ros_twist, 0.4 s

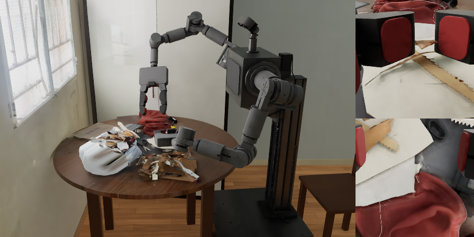R 499 -302 164, 7 54 -84, 95 -30 -12, 106. L 432 -140 97, 9 -97 -21, -100 -8 -6, 2. Camera 561 1777 880, -10 -93 -34, -99 10 0

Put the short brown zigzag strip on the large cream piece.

right_twist: {linear: {x: 0.000, y: 0.000, z: 0.000}, angular: {x: 0.00, y: 0.00, z: 0.00}}
right_gripper: {position: 0.106}
left_twist: {linear: {x: -0.006, y: -0.019, z: -0.001}, angular: {x: -0.01, y: -0.01, z: 0.00}}
left_gripper: {position: 0.000}
